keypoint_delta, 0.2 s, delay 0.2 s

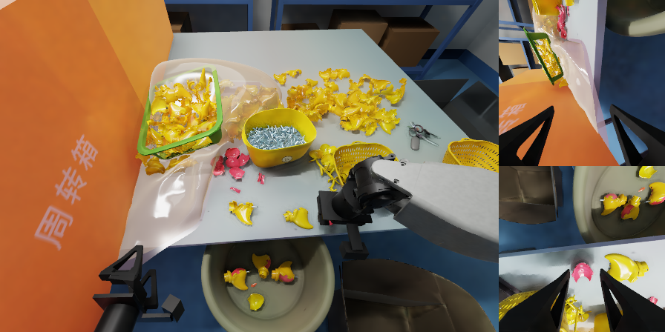R 209 487 179, 0 100 6, -100 -1 6, 49. L -224 476 72, -1 38 92, 1 92 -38, 89. Camera 520, 1 82 57, 100 -1 0

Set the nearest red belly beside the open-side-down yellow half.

R482433508523499440463498466 L498502499
